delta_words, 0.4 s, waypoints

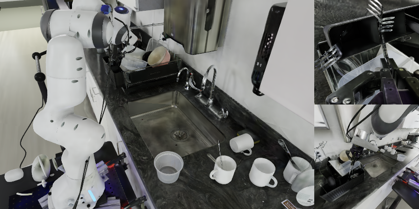R -220 554 1259, -15 89 43, -24 -45 86, 4. Camera 780, 0 59 81, 100 0 0

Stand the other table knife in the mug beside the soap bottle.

R right 47 up 146 near 41 tipnear 2 close 4
